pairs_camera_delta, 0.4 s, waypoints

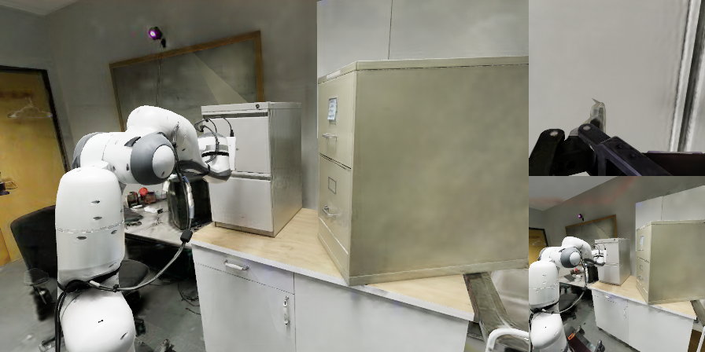R -132 -77 1205, 46 5 88, -7 100 -1, 88. Camera 640, -5 -97 -24

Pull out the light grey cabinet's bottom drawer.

position x=-29 y=+127 z=+78 rotation rx=+0.5 ry=+1.5 rz=+0.4
